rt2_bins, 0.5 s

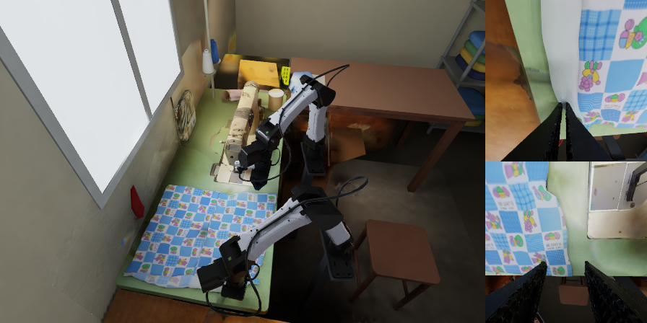R 266 -31 80, 9 7 -99, -22 -97 -9, 57. L 354 368 44, 0 -3 -100, -22 -98 3, 8. Camera 337 680 964, -1 -68 -73, -100 1 0

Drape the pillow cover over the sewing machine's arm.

0 128 128 128 127 128 128 102 129 129 128 128 128 128 255
